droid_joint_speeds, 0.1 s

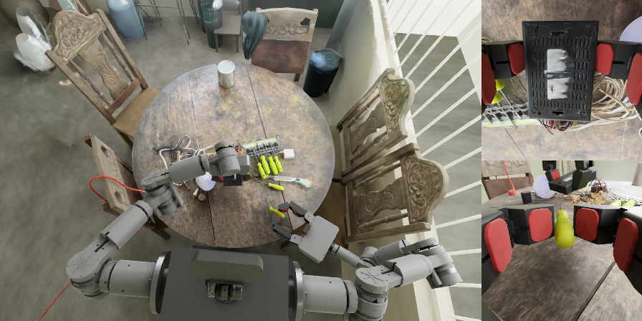R joints -54 26 135 90 -126 -70 -20, 326 -181 69, 52 83 -19, 85 -53 -2, 3. L joints -156 -115 157 -54 -47 97 104, 479 37 72, 11 -3 -99, -6 100 -4, 75. Camera 28 -24 1317, 40 2 -91, 8 -100 1

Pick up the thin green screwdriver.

[-0.01, 0.01, 0.00, 0.00, 0.00, 0.00, 0.00, 1.00, 0.06, -0.05, -0.11, 0.02, 0.16, 0.06, 0.02, 0.40]
